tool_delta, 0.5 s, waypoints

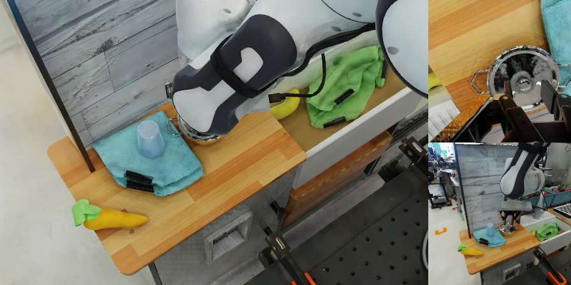R -14 859 505, -3 100 4, -98 -2 -21, 36. Camera 928, 0 89 45, 100 0 0

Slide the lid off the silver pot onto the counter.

R496503522499498499501
